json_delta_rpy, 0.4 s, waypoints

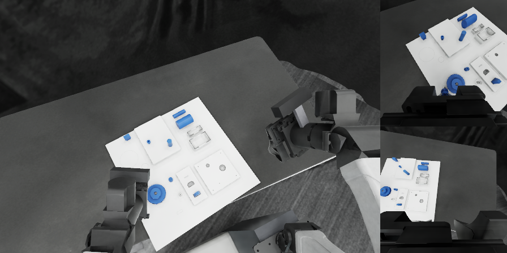R 239 -316 173, 54 11 -83, 18 -98 -1, 59. L 284 98 48, 50 -27 -83, -48 -88 0, 12. Camera 147 0 762, 38 -18 -91, -43 -90 0

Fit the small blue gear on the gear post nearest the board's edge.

{"right": {"position": {"x": -0.5, "y": 0.2, "z": -0.7}, "rotation": {"roll": 0.0, "pitch": 0.4, "yaw": -0.2}}, "left": {"position": {"x": 4.4, "y": -2.8, "z": -3.4}, "rotation": {"roll": -0.1, "pitch": 0.3, "yaw": 0.1}, "grip": 0.00}}
